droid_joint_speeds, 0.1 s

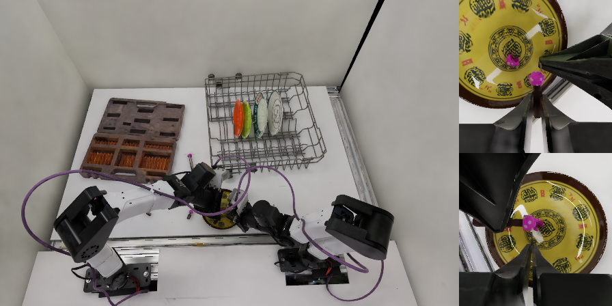R joints 57 75 4 45 0 0, 163 -60 36, 50 75 -44, 83 -55 0, 2. L joints -53 95 54 -20 18 -27, 158 -18 63, 3 -56 -83, -53 -71 46, 11. Camera -166 -9 984, 52 -7 -85, -10 -99 2

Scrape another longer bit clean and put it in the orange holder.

[-0.18, 0.02, -0.02, 0.04, -0.03, -0.02, 1.00, 0.00, 0.00, 0.00, 0.00, 0.00, 0.00, 1.00]
